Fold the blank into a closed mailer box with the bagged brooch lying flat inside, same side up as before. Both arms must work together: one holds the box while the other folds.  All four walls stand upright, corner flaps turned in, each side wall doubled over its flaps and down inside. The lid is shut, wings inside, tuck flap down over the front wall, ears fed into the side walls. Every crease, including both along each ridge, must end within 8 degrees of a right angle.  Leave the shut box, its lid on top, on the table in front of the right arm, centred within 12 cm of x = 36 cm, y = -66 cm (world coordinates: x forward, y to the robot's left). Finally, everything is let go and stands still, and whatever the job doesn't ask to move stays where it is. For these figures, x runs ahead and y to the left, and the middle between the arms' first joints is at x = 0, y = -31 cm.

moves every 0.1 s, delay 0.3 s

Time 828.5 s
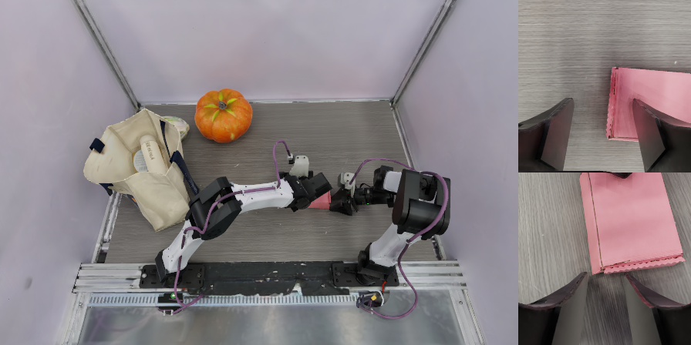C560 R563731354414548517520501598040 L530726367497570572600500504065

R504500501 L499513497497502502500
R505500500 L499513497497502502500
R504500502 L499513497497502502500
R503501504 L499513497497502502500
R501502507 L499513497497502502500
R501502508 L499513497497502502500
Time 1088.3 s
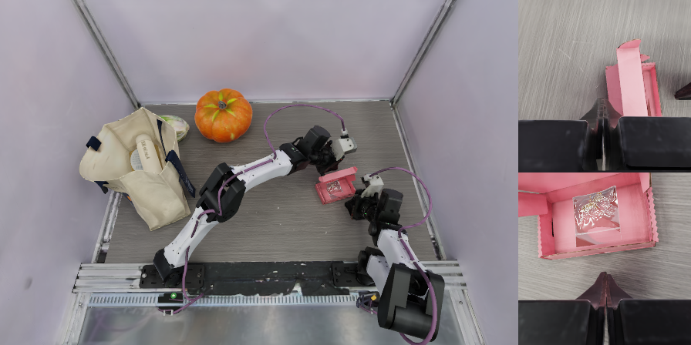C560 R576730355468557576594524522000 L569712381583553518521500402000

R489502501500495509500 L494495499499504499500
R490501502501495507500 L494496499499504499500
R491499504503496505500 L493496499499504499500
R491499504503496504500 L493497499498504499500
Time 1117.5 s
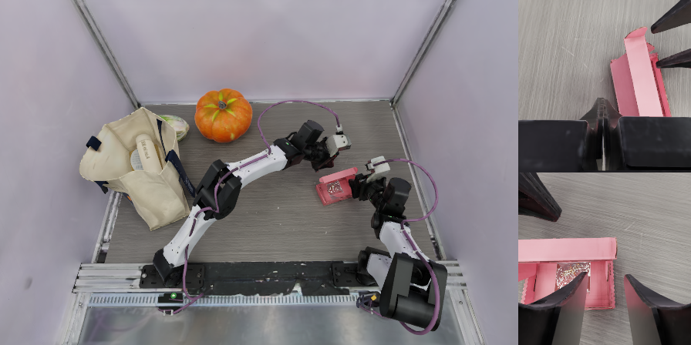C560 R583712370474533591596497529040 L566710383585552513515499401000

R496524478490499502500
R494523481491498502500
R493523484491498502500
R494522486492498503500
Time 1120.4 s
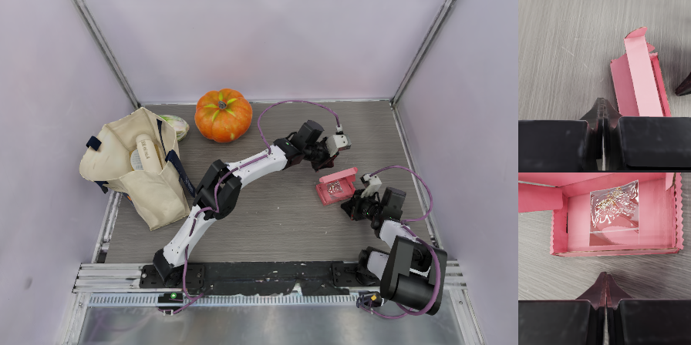C560 R574731354455555570589534531000 L566710383585552513515499401000

R498498509503500501500
R498497507
R499498505
R499498504
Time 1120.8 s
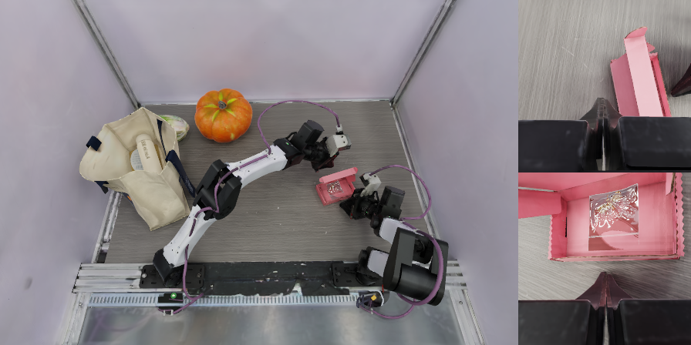C560 R574732356454554571588535531000 L566710383585552513515499401000

R500498504
R499499503
R500499503
hold
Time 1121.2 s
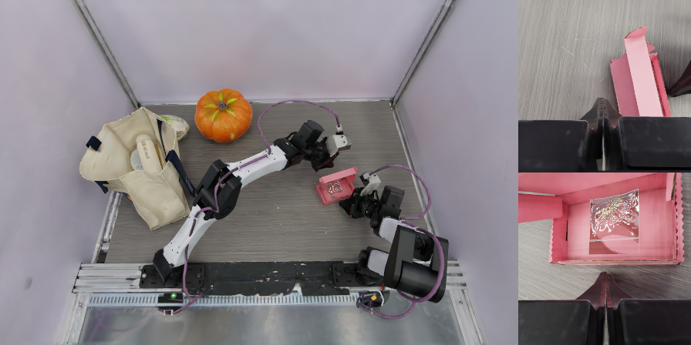C560 R573732356454553571588535532000 L566710383585552513515499401000

hold
hold
hold
R501500501 L501500497
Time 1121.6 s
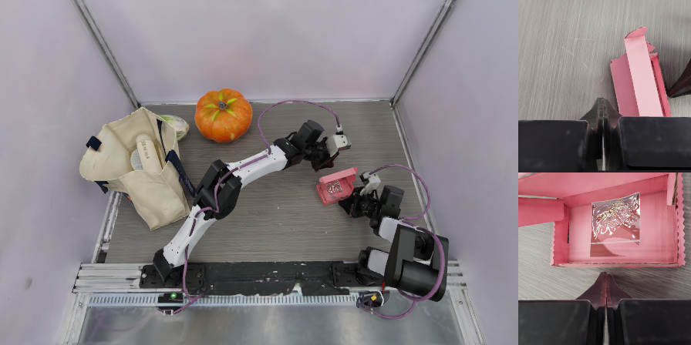C560 R573731357453552571588535532000 L566710383585552513515499401000

R500500502 L501501495
R500500502 L502501493
R499500503 L502502491500499500500
R500499503 L503502489
R500499504 L503502488500498500500
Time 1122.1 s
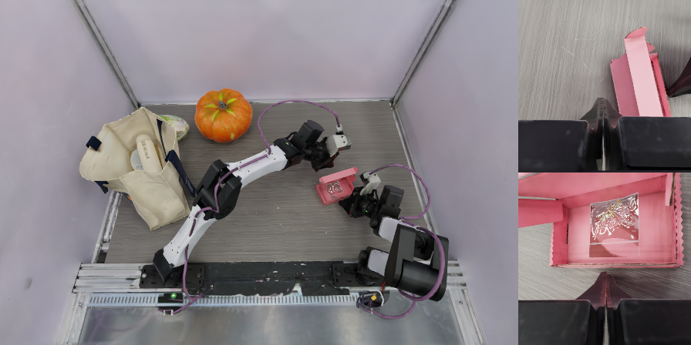C560 R573732357454552571588535531000 L566710383585552513515499401000

R500498504 L503496490501497499500
R500498503 L503492492501496498500
R500498503 L502488494502497497500
R501498502 L503484496502498497500
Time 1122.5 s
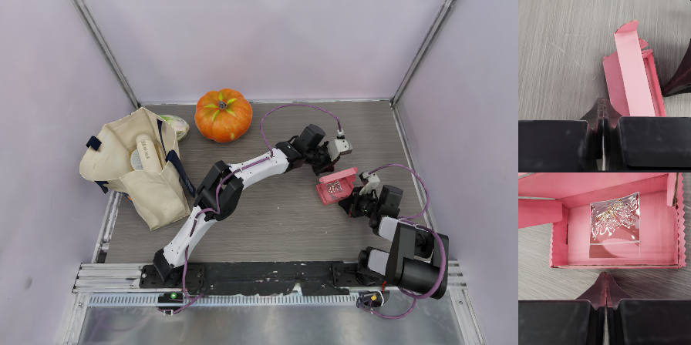C560 R573732357454553571588535531000 L566714380583554511515498401000

R501498502 L503480497503499496500
R501498502 L503478497503499496500
R501498502 L504478496503499496500
R501498502 L504478496503500496500
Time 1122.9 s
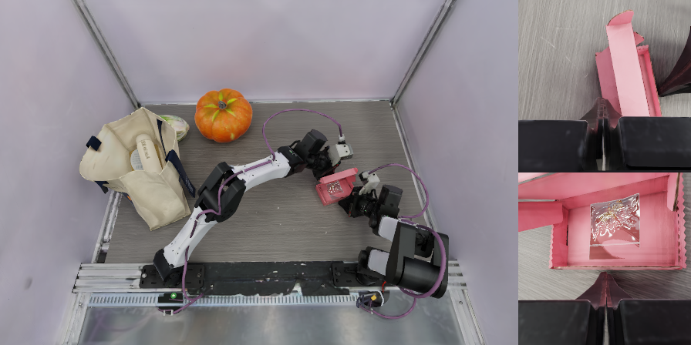C560 R573732357454553571588535531000 L567717377583555511516497401000

R501498502 L504479495503500496500
R501498502 L504478496503500496500
R501498502 L504478496503500496500
R501498502 L504479495503500496500
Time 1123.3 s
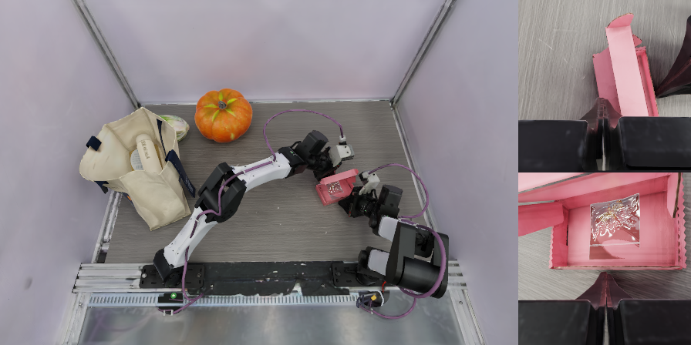C560 R573732357454553571588535531000 L568717376583555511515497401000

R501498502 L504478495503500496500
L504478495503500496500
L503479495503500496500
L503478495503500496500
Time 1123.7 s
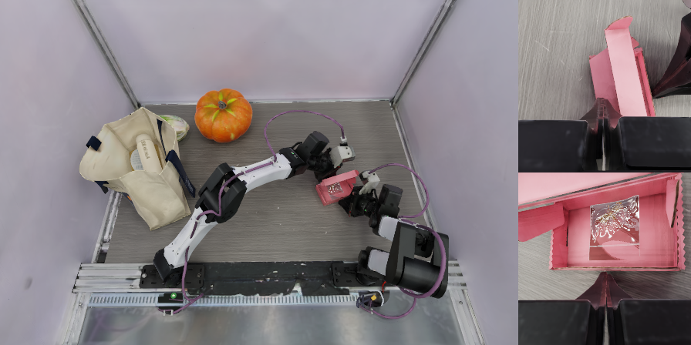C560 R573732358454552572588535531000 L568717375583555510514497401000

L502479497503499496500
L502479497503499496500
L501479498503499496500
L501478499503499496500
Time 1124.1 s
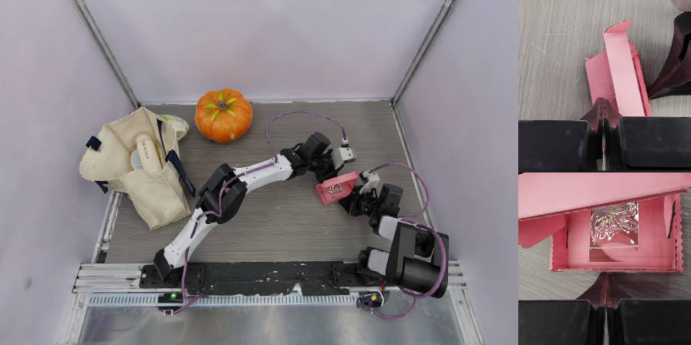C560 R573731358454552572588535531000 L569716374583555510514497401000

L500478499503499496500
L501478499503499496500
L501478500502499497500
L502479501502499497500
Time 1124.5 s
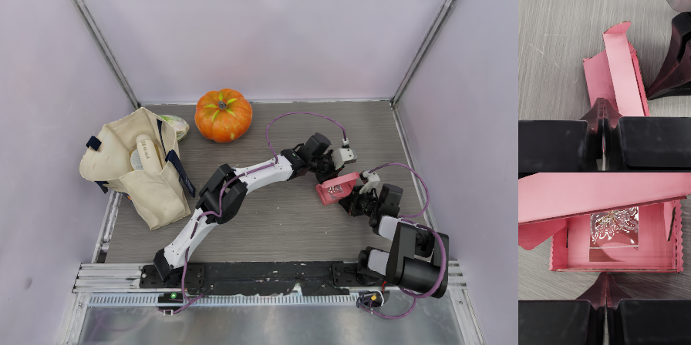C560 R573731358454552572588535531000 L569717374583555510513497401000

L502486501502499497500
L501494501
hold
L499507500
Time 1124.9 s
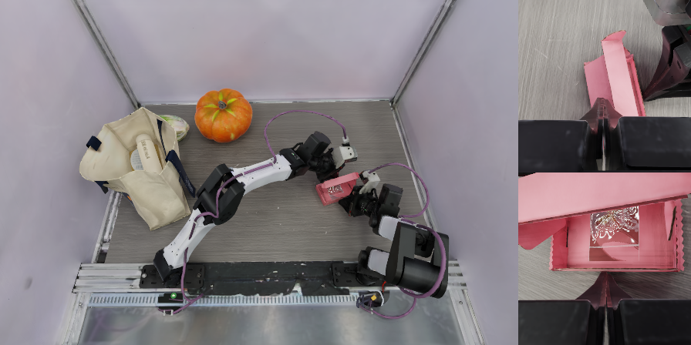C560 R573731358454552571588535531000 L569712373584553511514499401000

L498508499
L498508499
L499508499
L499506499
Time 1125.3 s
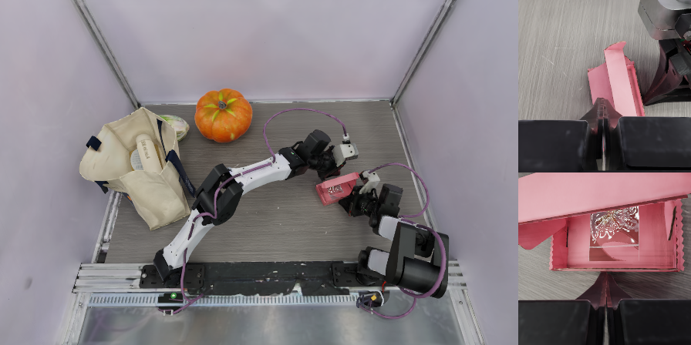C560 R573731358454552571588535531000 L570709374585550513515500401000

L500504500
L500504500
L500504500
L500504500
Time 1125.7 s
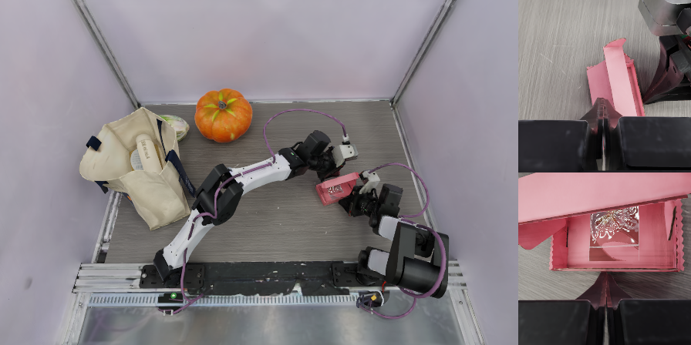C560 R573731358454552571588535531000 L570710374585551512515500401000

L500504500
L500503500
L500504500
L500503500
L500503500
R500500499 L500505500
L500507501
R500500498 L499508501
R500500497 L499510501
R500500496 L499511501
R500501496 L499513502
R500502496 L500512500
R499502496 L502511499
R498502496 L502511498
R498502496 L503511496
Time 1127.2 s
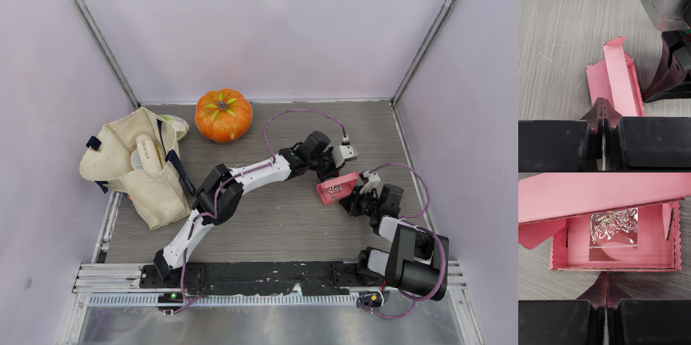C560 R573731358454552572589534532000 L570711374585551512515500401000

R498502497 L503511495
R498502497 L504512495
R498502497 L504510495
R498502497 L503509496499501501500
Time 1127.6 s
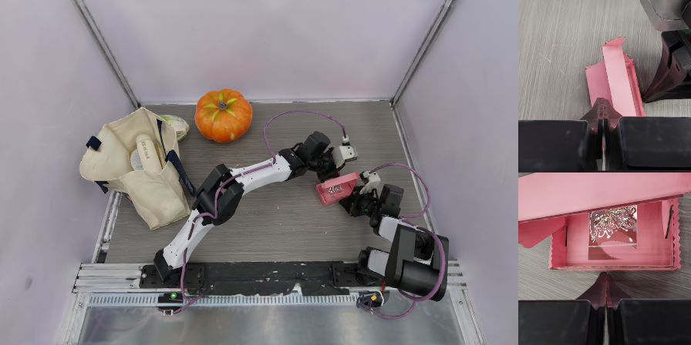C560 R573731358454552572589534531000 L570711373585551512514500401000

R499502497 L503510496
R499502497 L502510496
R499502497 L503510495
R499502498 L503510494499501501500
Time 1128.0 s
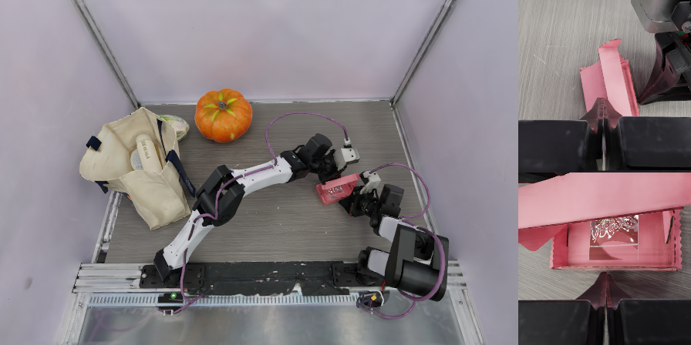C560 R573731358454552572588535532000 L571711371585551512514500401000

R499502498 L503511493
L503511493
L503512493
L503512494
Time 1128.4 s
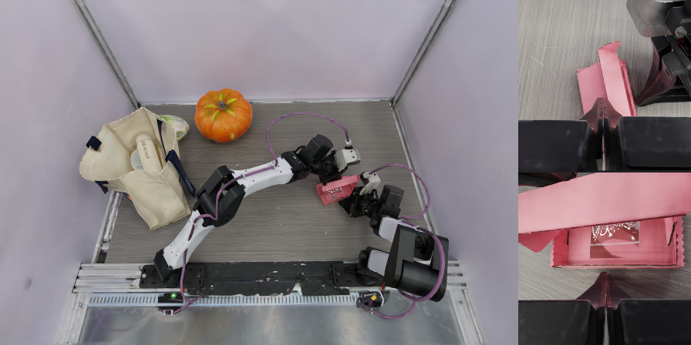C560 R573731357454552572588535532000 L572711370585551511513500401000

L503510496
L502509498
L501509500
L500508501
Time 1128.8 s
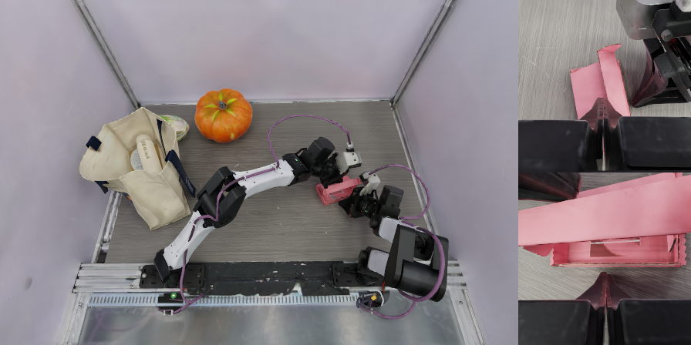C560 R573732357453552571588535532000 L572712368585552510512499401000

L500509501
L500509500
L500508500
L500507500
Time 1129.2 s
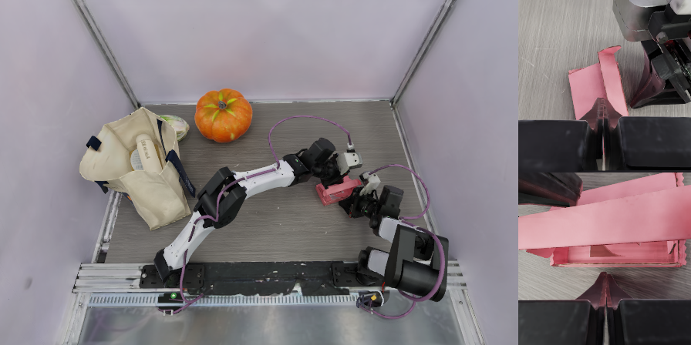C560 R573732357453552571588535532000 L573712368585551510512499401000

L500506500
L500504500
hold
hold
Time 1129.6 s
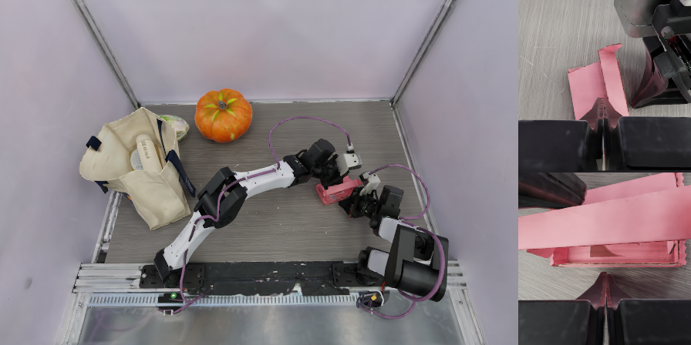C560 R573732357453552571588535532000 L573714368585552511513499401000

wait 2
L498499502
L496498504
L494498506
L492498507
L491498505501502499500
L489497505501503498500
L488494506501503497500
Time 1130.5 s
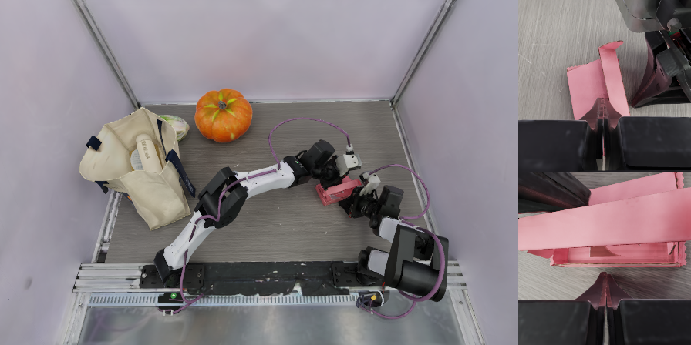C560 R573732357453552571588535532000 L572715368585552510513499401000

L488487507502504495500
L489480508503504494500
L490475507504505492500
L492470506504505492500
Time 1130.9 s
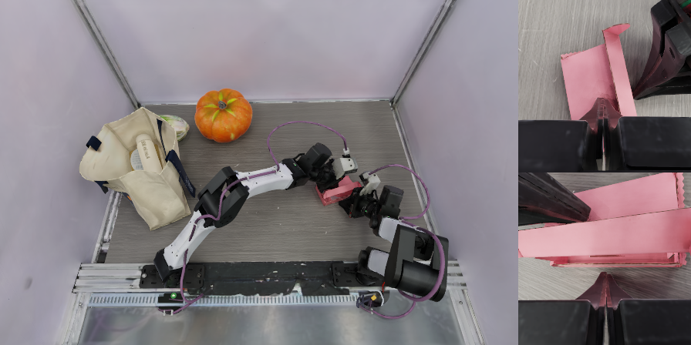C560 R573732357453552571588535532000 L570721367583555509513497401000

L493466505505505492500
L495462505505505491500
L495462505505504492500
L495463505505504492500
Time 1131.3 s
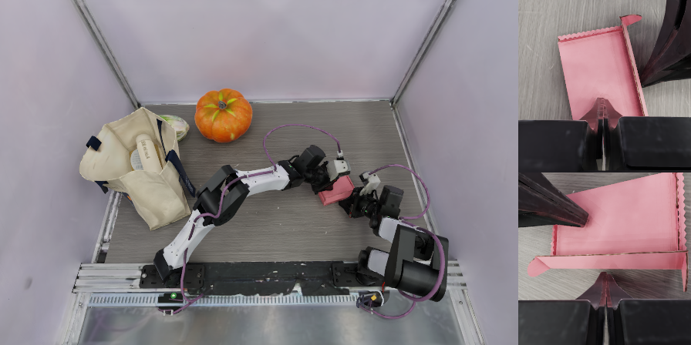C560 R573732357453552571588535532000 L566726368583555506511495401000

L494465505505504492500
L493467505505504492500
L493467505505504493500
L496467506505504493500
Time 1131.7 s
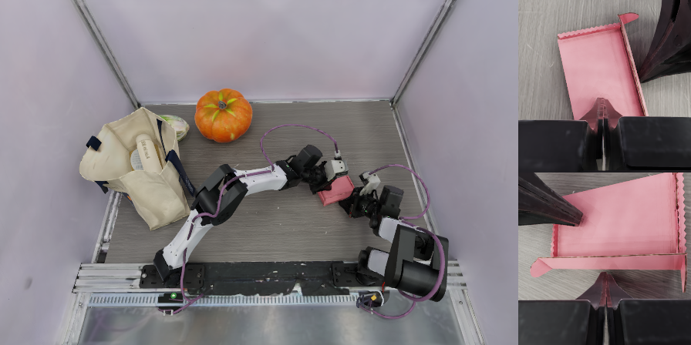C560 R573732357454552571588535532000 L565725367584553505509495401000

L497469506504503493500
L498472506504503493500
L498474505504503494500
L498476505504502495500
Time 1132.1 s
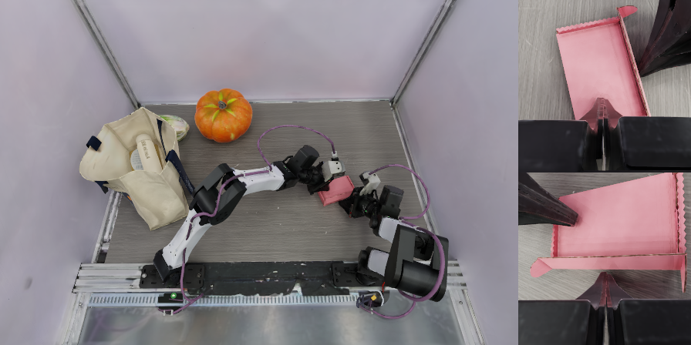C560 R573732357454552571588535532000 L563726367585552504508495400000

L498478505504502495500
L498480505504502495500
L497483505503502496500
L497484505503502496500
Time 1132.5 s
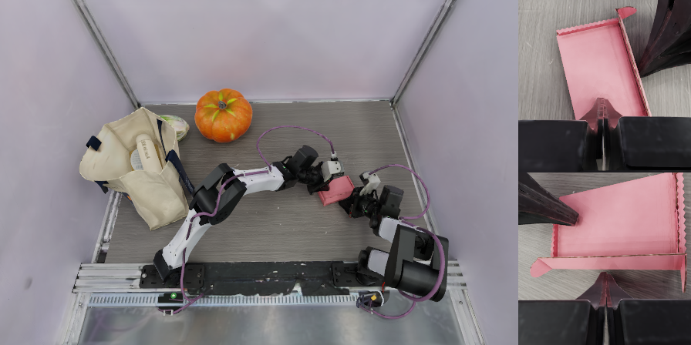C560 R573732357454552571588535532000 L563726367586551504507496400000

L496486504503502497500
L496487504502502497500
L496489504502502498500
L496491504502502498500
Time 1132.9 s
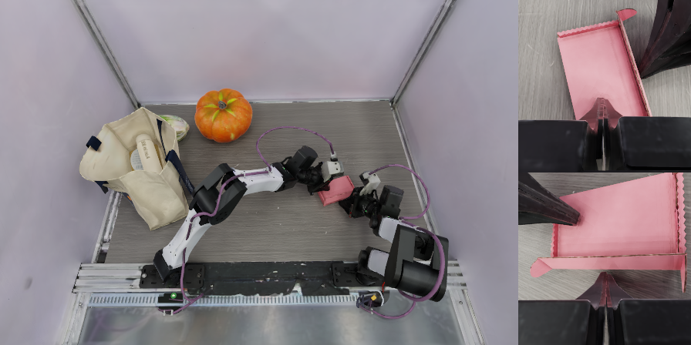C560 R573732357454552571588535532000 L564726367587549504506497400000

L496493504502502498500
L496494504
L495496504
L495496504
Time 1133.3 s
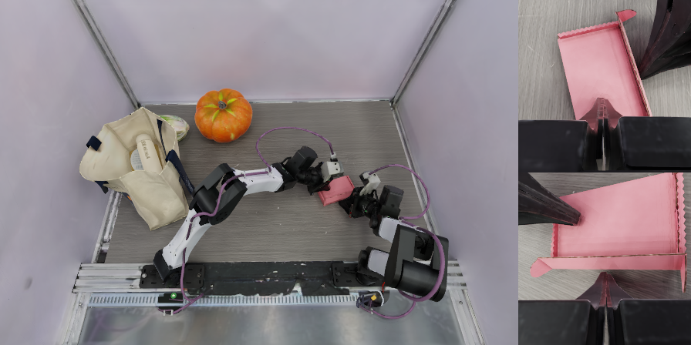C560 R573732357454552571588535532000 L564726367587548504506498400000

L495496504
L495496504
L495495504
L495496504
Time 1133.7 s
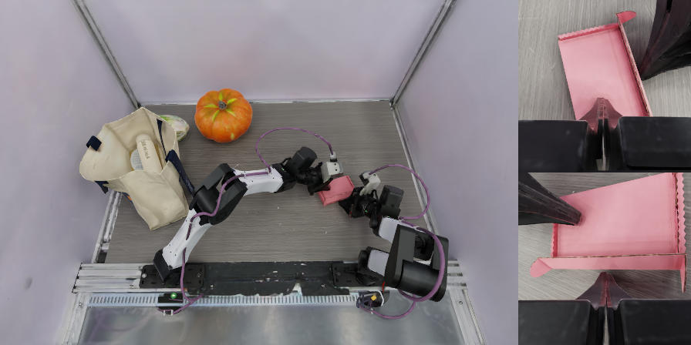C560 R573732357454552571588535532000 L564726367588547505506498400000

L495496504
L496496503
L498496501
L499496499
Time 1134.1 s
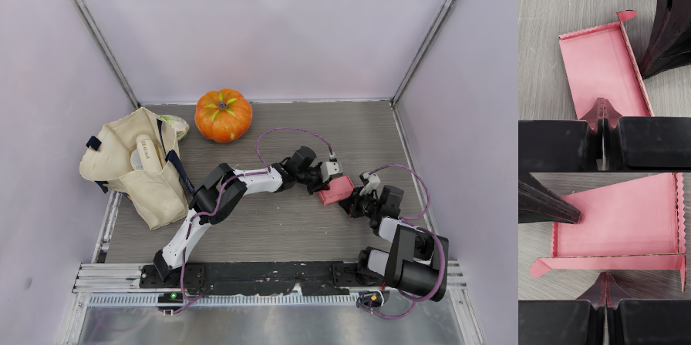C560 R573732357454552571588535532000 L564725368588547504505499400000

L500496498
L500496498
L500496498
L500497498
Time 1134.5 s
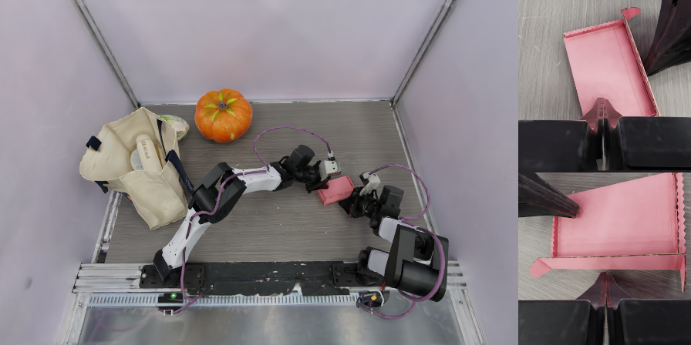C560 R573732357454552571588535532000 L563725369588547504505499400000

L500497498
L500497498
L500497498
L500497498
L501497499
L501497499
L502497500
L502497500
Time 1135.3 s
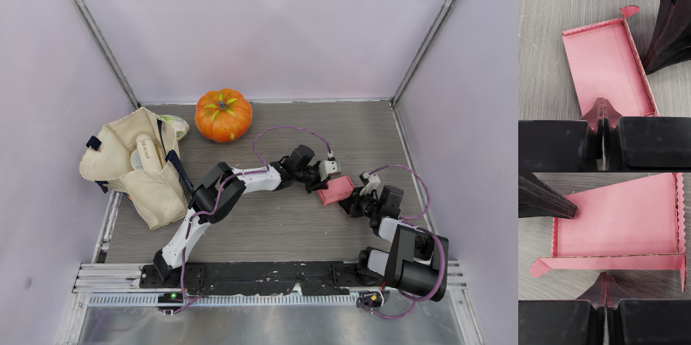C560 R573732357454552571588535532000 L562725369588548503505499400000

L502497500
L502497500
L502497500
L502497500
R500496497500500500530 L501498501
R500492493500500500530 L501499501
R500489489500500501526
R499490485 L501501500
R491495481497498500500
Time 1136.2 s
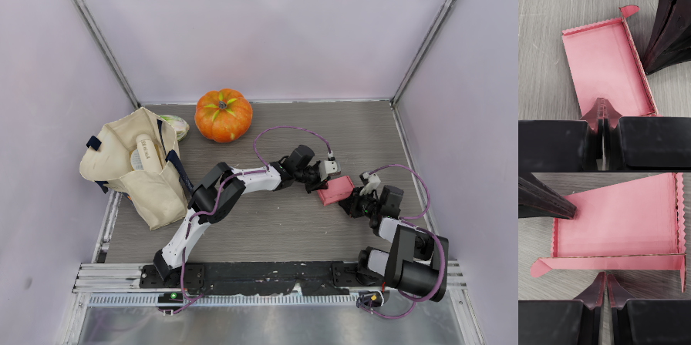C560 R573731357454552572588535532016 L562725369588548503505499400000

R481499477496496499500 L501502501
R475500476497495498500 L501502501
R474504474497496497500 L501502501
R477508473495498497500 L502503501
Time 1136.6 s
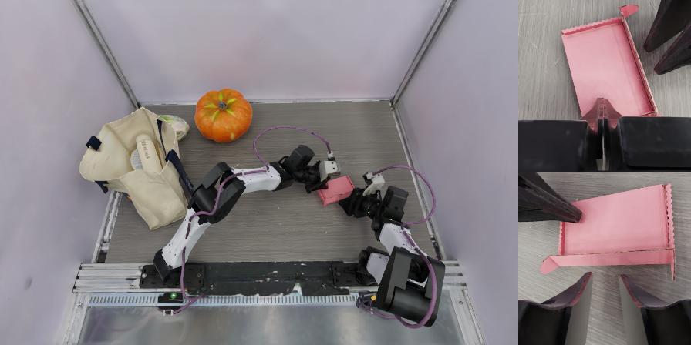C560 R574726356456549575590531532030 L562725369588548503505499400000

R480510474494500497500 L502503501
R488512480492502498500 L501503501
R492515485491504500500 L501504501
R494517490491505502500 L501504501
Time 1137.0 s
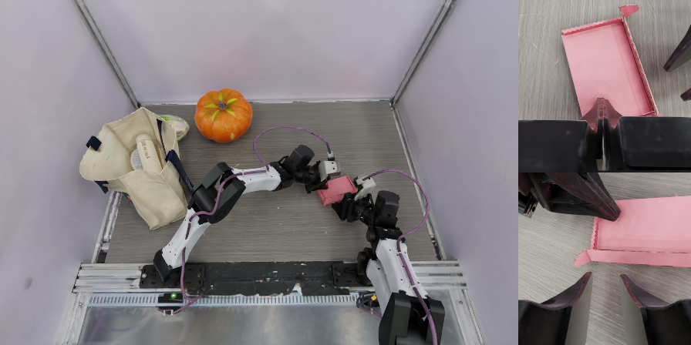C560 R566722351453546575588523541030 L562725369588548503505499400000

R491515493494504503500 L501504501
R489511496496503504500 L501504501
R494506500499504503500 L501504501
R497501505501504502500 L500505500
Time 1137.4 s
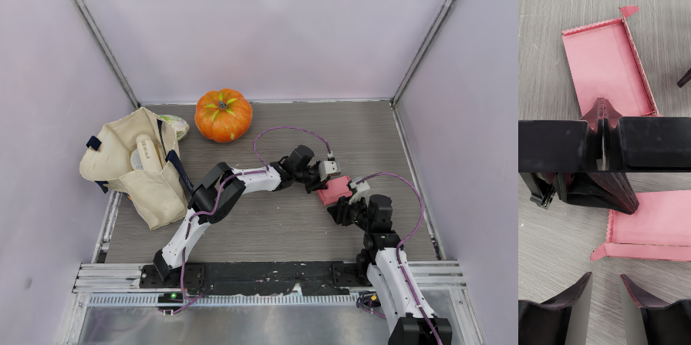C560 R562723348453549574588523541030 L562725369588547504505499400000

R498500508502504502500 L500505500
R498500509502503502500 L500506500
R497502508501502502500 L500506499
R497502508502502502500 L500506499
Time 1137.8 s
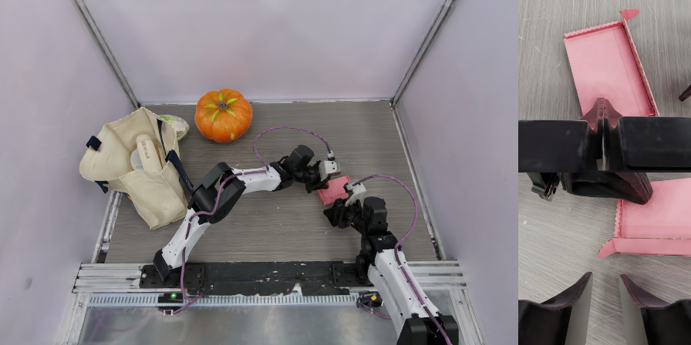C560 R560725347453549574588525539030 L563725369589546504505500400000

R496500509503502502500 L499506500
R497499507503501502500 L499505500
R498498506503501501500 L499505500
R499497504 L500505499
